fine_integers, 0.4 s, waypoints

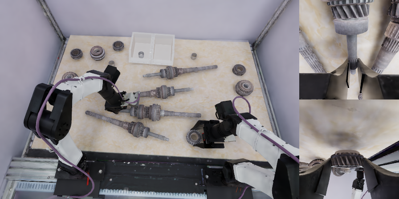R 158 -181 35, 2 35 -94, -99 -11 -7, 67. L 277 183 26, -10 -37 -92, -99 7 8, 17. Camera -81 16 840, 46 2 -89, 4 -100 0
15839,-18142,3499,-21280,18809,3172,6713,27743,18273,2580,19140,-20238,2925,1710

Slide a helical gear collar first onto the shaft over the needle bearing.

17051,-18113,6563,-22702,13517,1458,4982,27744,18277,2576,19143,-20239,2922,0
